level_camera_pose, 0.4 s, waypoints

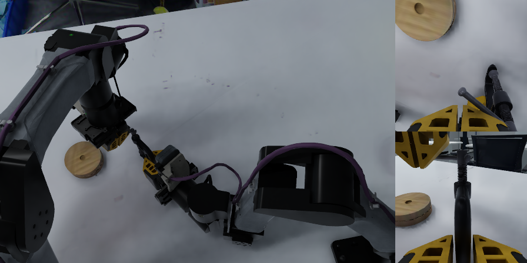R -95 750 308, -69 7 72, 72 -2 69, 13. L -164 690 320, 5 99 -15, 69 7 72, 0. Camera 806, 0 90 44, 100 0 0
R476688327431507572572498569013 L459672330505599485569507572000

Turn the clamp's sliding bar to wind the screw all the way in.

R476690326429510570570499572000 L466675346506599492571501571000
